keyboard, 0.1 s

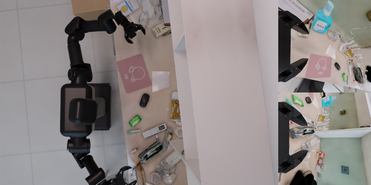R -52 1793 -512, 90 24 36, 36 3 -93, 94. L -26 1755 429, 48 79 -38, -81 24 -53, 94. Camera 2001, -2 100 3, 100 2 0

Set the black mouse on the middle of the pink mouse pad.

L> d17 f6 s25 i2 e5 j1
